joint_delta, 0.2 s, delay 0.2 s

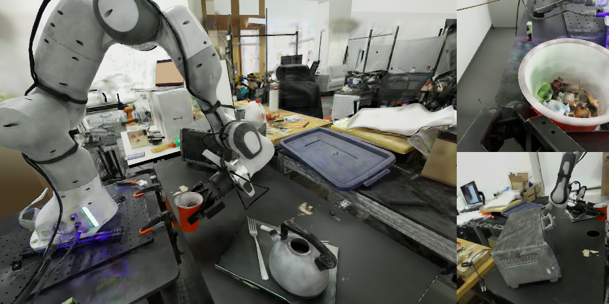R joints -18 40 -3 -115 -22 88 -10, 251 -205 101, -94 -7 -34, -6 100 -3, 67. Camera 176 -647 485, 42 80 -42, 86 -50 -8

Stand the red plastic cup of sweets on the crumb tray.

R546432505435299532412499
